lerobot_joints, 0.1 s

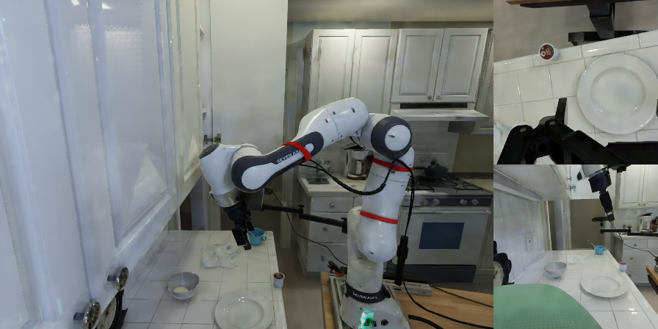R joints 1 -12 13 -125 -7 93 15, 386 61 310, -31 -24 -92, -4 97 -24, 88. Camera 261 850 758, 17 -96 -23, -99 -17 0
{"j1.pos": 1.4, "j2.pos": -11.7, "j3.pos": 12.6, "j4.pos": -125.0, "j5.pos": -7.1, "j6.pos": 92.6, "j7.pos": 14.9, "grip.pos": 99}

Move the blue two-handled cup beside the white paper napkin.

{"j1.pos": 0.1, "j2.pos": -13.0, "j3.pos": 10.9, "j4.pos": -127.8, "j5.pos": -7.4, "j6.pos": 96.4, "j7.pos": 13.5, "grip.pos": 99}
